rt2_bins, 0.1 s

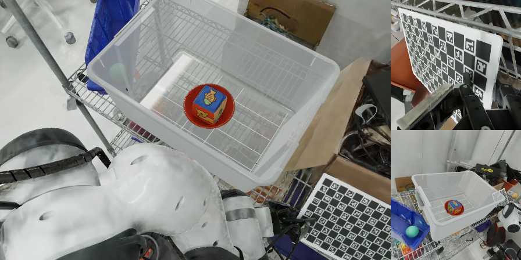R 604 -418 57, 65 -67 -37, 41 71 -57, 28. Camera 327 -255 903, 34 24 -91, 58 -81 0

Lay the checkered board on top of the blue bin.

0 119 133 140 128 124 123 254
